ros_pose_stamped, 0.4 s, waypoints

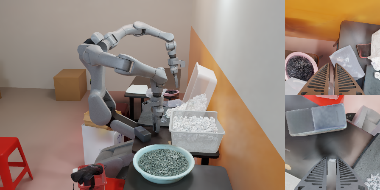R 418 -205 7, 0 0 -100, -46 89 0, 28. L 557 384 125, 17 -6 -98, 9 -99 8, 17. Camera 492 -1764 819, -10 93 -34, 99 10 0
right_pose: {position: {x: 0.4175, y: -0.2053, z: 0.0075}, orientation: {x: 0.237, y: -0.971, z: -0.002, w: 0.000}}
right_gripper: {position: 0.0278}
left_pose: {position: {x: 0.5567, y: 0.3842, z: 0.1253}, orientation: {x: 0.995, y: 0.047, z: 0.085, w: 0.034}}
left_gripper: {position: 0.0169}

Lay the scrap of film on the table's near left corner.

right_pose: {position: {x: 0.4187, y: -0.2045, z: 0.0034}, orientation: {x: 0.237, y: -0.972, z: -0.003, w: -0.001}}
right_gripper: {position: 0.0273}
left_pose: {position: {x: 0.5564, y: 0.3845, z: 0.1251}, orientation: {x: 0.995, y: 0.047, z: 0.085, w: 0.034}}
left_gripper: {position: 0.0177}
